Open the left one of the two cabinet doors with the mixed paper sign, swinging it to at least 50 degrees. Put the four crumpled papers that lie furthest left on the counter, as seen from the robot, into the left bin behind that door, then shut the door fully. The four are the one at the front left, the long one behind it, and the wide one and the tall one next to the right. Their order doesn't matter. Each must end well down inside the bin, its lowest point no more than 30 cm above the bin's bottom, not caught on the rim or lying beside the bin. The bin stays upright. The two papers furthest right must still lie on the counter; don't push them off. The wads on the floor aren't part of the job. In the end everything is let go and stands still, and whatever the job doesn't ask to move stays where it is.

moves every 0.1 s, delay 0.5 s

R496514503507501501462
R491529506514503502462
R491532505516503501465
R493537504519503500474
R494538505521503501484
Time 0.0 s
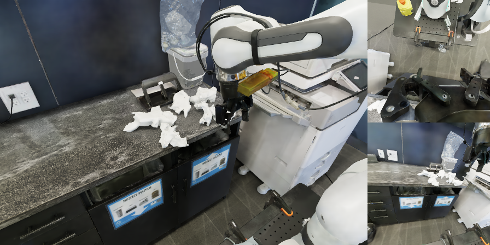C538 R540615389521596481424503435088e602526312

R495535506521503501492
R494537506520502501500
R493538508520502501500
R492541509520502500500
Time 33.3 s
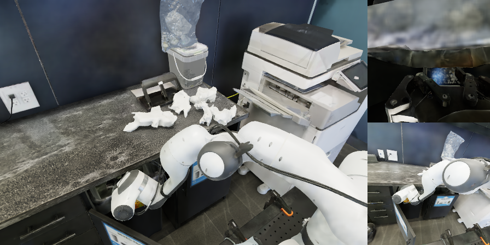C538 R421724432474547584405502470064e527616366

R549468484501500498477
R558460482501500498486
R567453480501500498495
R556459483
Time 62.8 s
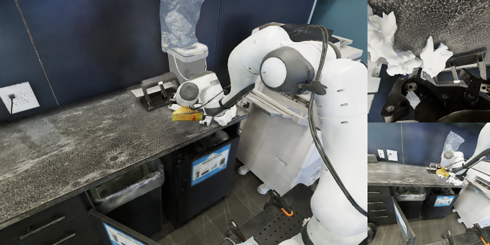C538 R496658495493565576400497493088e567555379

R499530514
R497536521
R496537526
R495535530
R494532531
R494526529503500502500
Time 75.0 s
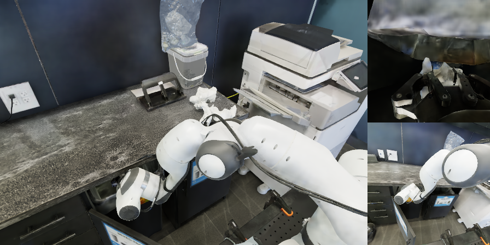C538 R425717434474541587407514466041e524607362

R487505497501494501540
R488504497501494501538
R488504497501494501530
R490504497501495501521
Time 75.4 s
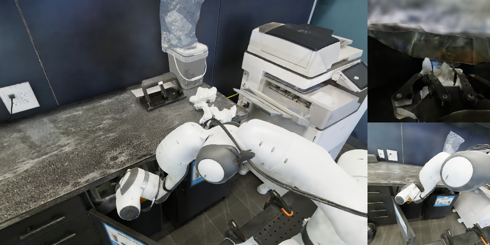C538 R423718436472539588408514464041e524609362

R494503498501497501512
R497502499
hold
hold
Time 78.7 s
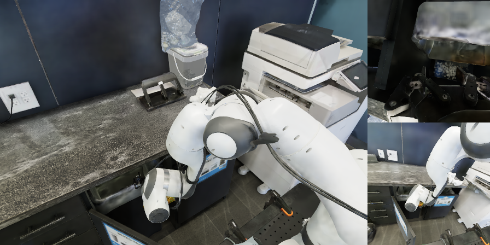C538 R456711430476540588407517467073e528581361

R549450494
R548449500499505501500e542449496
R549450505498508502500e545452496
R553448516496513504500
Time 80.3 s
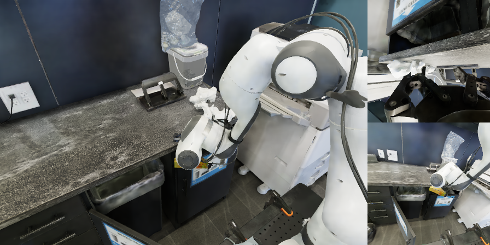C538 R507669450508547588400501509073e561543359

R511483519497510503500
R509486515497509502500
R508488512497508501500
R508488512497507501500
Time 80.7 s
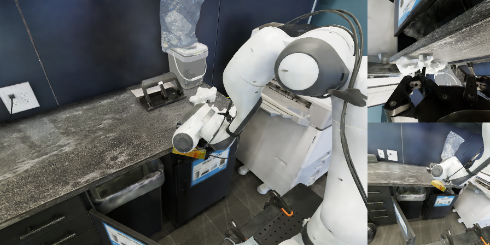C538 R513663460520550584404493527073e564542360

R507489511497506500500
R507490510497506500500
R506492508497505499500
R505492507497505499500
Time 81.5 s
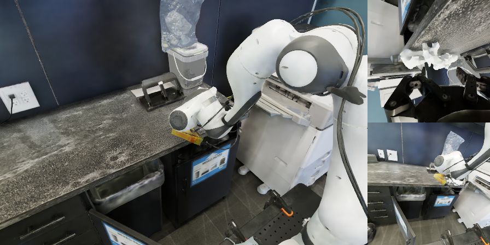C538 R519656469530552580410487542073e566542362

R502497501497502498500
R501499499498501497500
R501499499498501497500
R501499499498501497500
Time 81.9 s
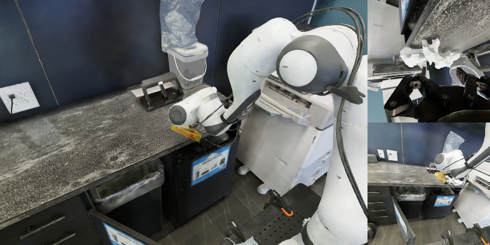C538 R520654472532553578412485546073e566542362

R501499499498501498500
hold
hold
hold
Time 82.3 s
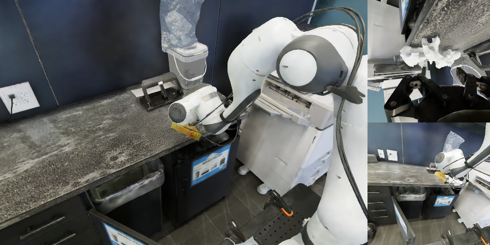C538 R521654472533554578413485547073e566542362

hold
hold
hold
hold
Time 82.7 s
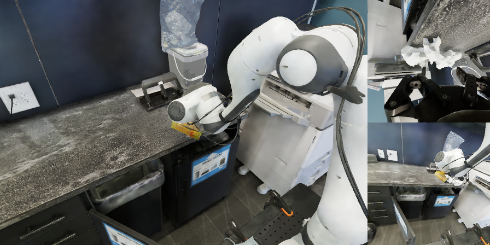C538 R521654472534555577413488547073e566542362

hold
hold
hold
hold
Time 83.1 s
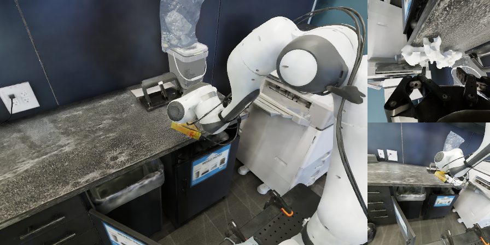C538 R521654472534554577413488548073e566542362

R502515503
R504530506
R504534507
R505539514
R506540520
R507537525503499501500
R508534527502498502500
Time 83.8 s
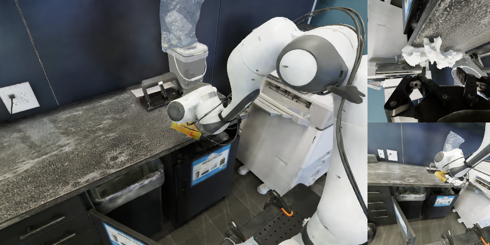C538 R522656472535555576413489548073e566543364

R506528526502498502500
R504522525502497503500
R501516520502497503500
R499512517501497503500
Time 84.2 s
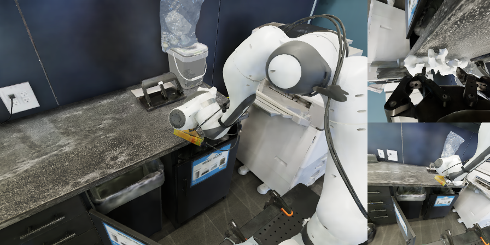C538 R525667474537555575414491550073e563548369

R496507512501497503460
R495504508501497503460
R495503506501497503460
R495502505501497503460
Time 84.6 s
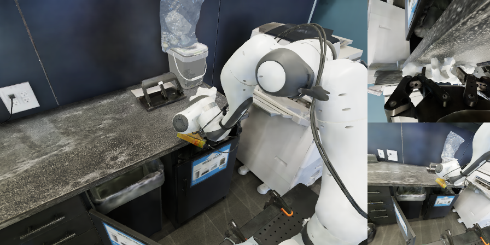C538 R528673480538554575414491550073e562552374

R496503504501497503460
R496503504501497503460
R497503503501497502460
R498502502501498501460
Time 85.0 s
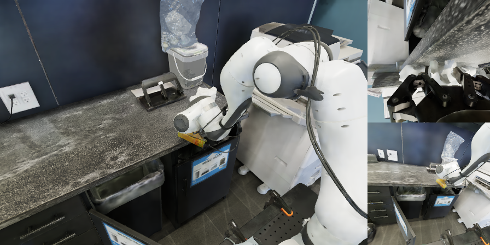C538 R529675482538554575414491550053e561554375

R498502500500499501460
R498502499
R498501498
R498501498
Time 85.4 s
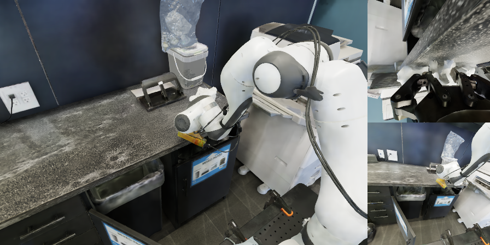C538 R528675483536554576413489549047e562554376

R499501498
R495488493
R493476487
R491468484
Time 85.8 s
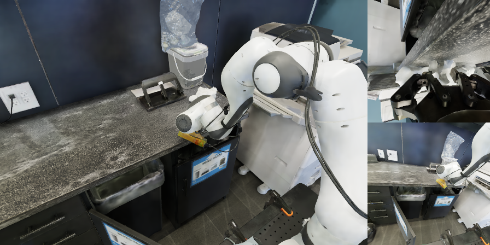C538 R528676484535554576413488548047e562554376

R494461481
R500467483
R507475485499502497490
R511483488499502497490
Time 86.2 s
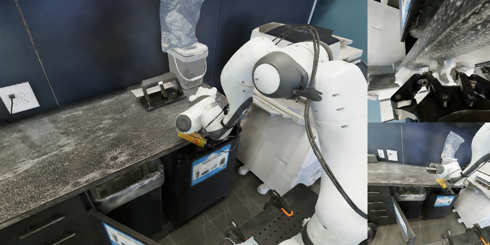C538 R527675483534554577413488547046e561554375

R512488490498502497490
R512489491498502497490
R511488492499502497490
R510488493499502497490
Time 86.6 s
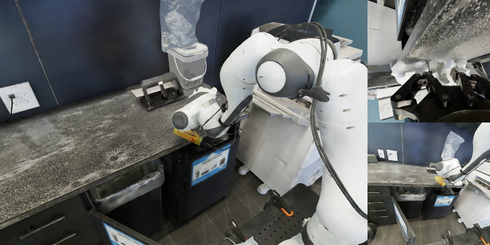C538 R522668481531554578412485546046e562551372

R508490495500502498490
R505495497
R503499499
R501502501
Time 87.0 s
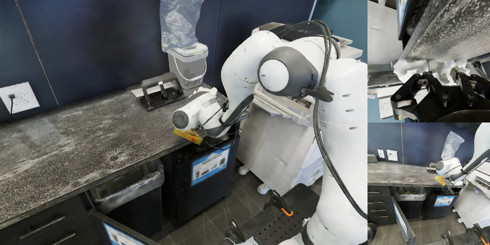C538 R523668480532555577412486546046e562549371

R500503502
R499502502
R498502502
R498502502
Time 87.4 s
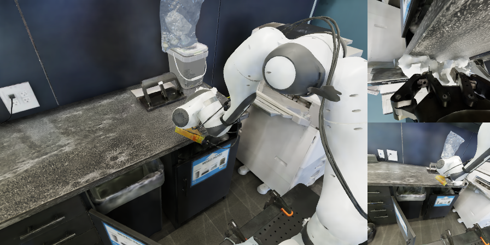C538 R525665478534554577413488547046e564548369

R498502502
R498502502
R498502502
R495501487500500499490
R491499473499499498490
R488498459
R491496462
R496492458500499498490
R501490455501499497490
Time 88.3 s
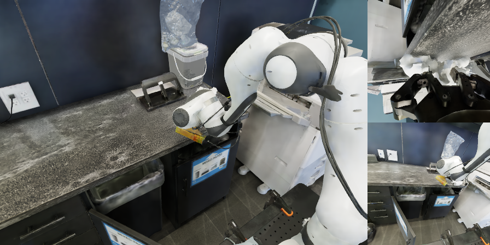C538 R525665478535554577413488548046e564547369

R504489449501500497490
R504490457
R505490455502500498490
R508490454503500497490
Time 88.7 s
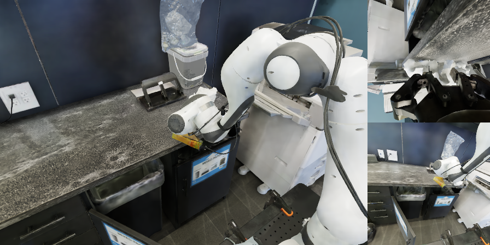C538 R521667469535555576412491547046e563546367

R509491449503500497490
R508492457503500498490
R509492457503500498490
R511492456503500497490
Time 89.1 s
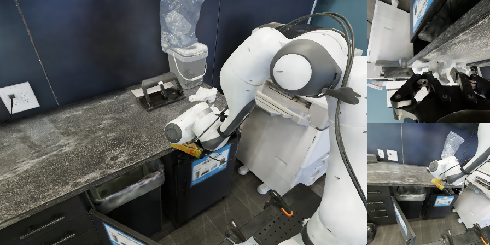C538 R520666456536554576411495546046e562543362

R512493452503500496490
R510493459503499497490
R508495458502498497490
R507498458501498497490
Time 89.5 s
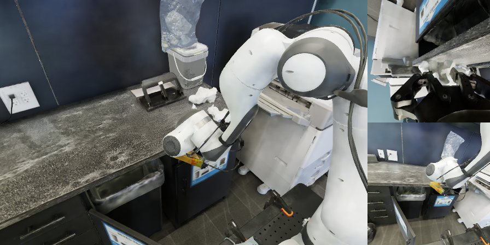C538 R521666445538552577411499545046e562541357

R507501454501497497490
R505499462501498498490
R503504462500496498490
R500508463499495497490
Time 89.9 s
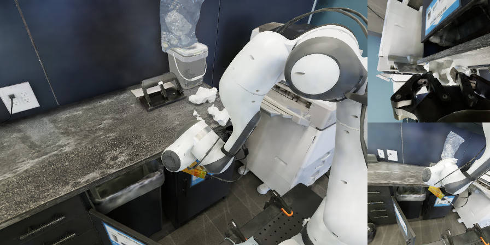C538 R523667433540549577410504544046e562539353

R499513460498494497490
R499511467499495497490
R495518470498494497490
R491525472497493497490
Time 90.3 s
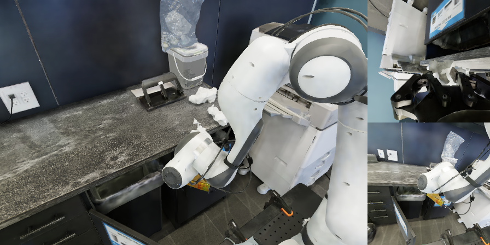C538 R524670420540548578409510541046e560538350

R488532470495491496490
R489528476496493497490
R484531480495491496490
R479534485495490496490
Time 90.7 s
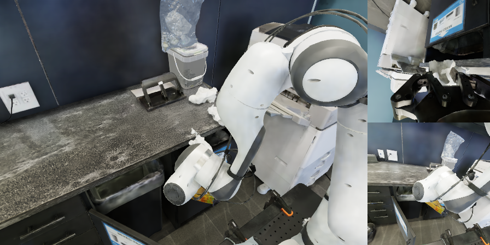C538 R523674410537548579407515534046e558539348

R472539486494488496490
R474534490495490497490
R469536495495490497490
R463536500496489497490
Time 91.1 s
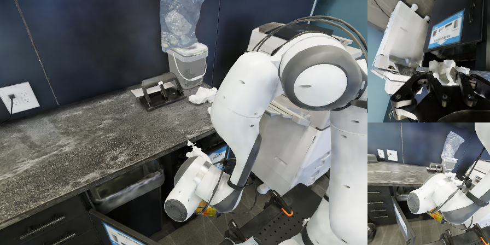C538 R522682401535551579406522528046e553542349

R456538503496488497490
R463532503497490498490
R461530509498491499490
R458527515500491500490
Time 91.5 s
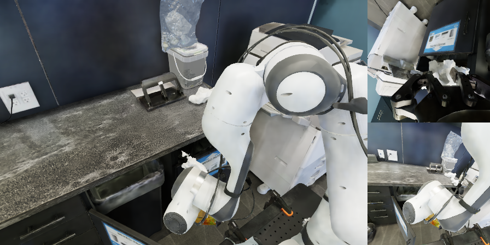C538 R518689397531552579406527520046e548547351

R453525521501490501490e476528501
R460521519501492501490e480524499
R460519521502492501490
R457517524502493502490
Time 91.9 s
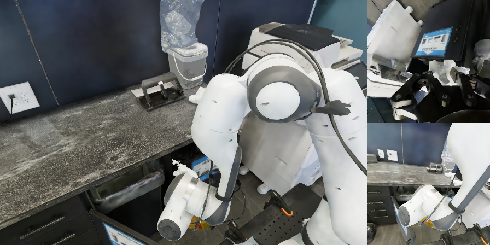C538 R508698397526554580405531510046e542555354

R453516528503492503490
R460514524502493503490
R460514525503493503490
R458514527503493503490
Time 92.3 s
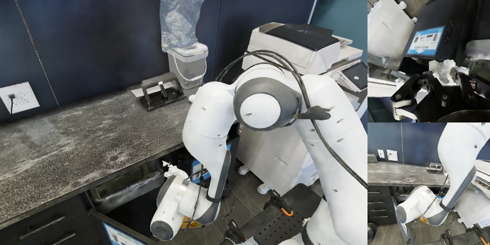C538 R499702401522553582405531505046e537560355

R454514530504493503490
R461513525503493503490
R460515526503493503490
R458516527503492503490
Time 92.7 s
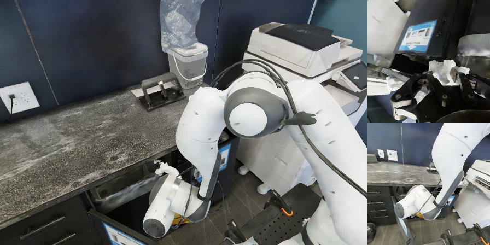C538 R489705408518551584405530502045e534566357

R453517530503492503490
R460515525502493503490
R459517525502492502490
R457518526503491502490
